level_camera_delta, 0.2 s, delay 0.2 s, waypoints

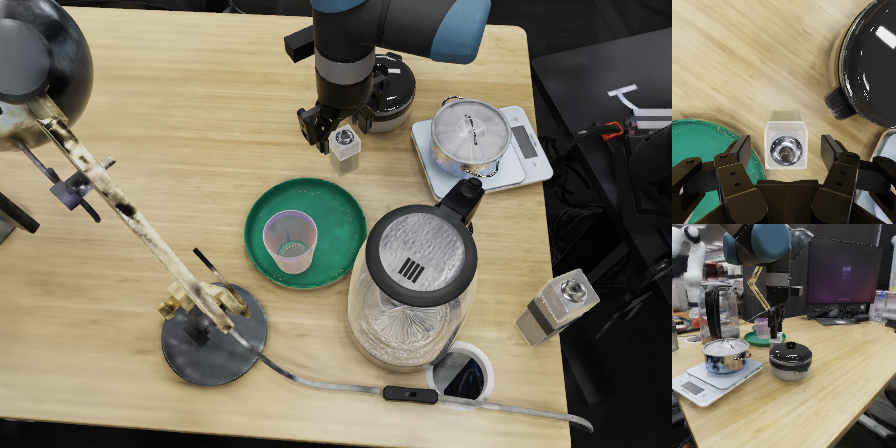R 6 706 507, 0 100 0, 86 0 52, 62. Camera 789, -1 89 45, 100 1 0

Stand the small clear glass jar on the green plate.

R500510500500501500460
